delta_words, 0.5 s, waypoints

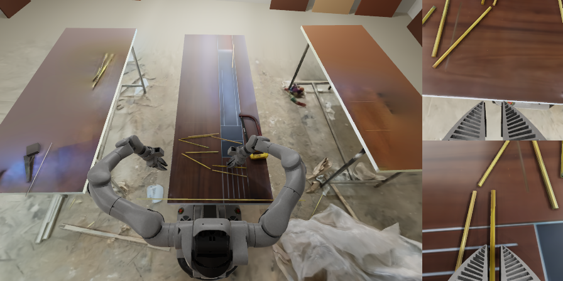R 150 1361 737, -40 91 3, 7 0 100, 17. L -281 1304 688, 42 91 3, 8 -1 -100, 25. Camera 1380, 1 82 57, 100 -2 0

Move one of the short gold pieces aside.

R left 1 down 2 near 2 tipaway 0 close 1 L right 0 open 2
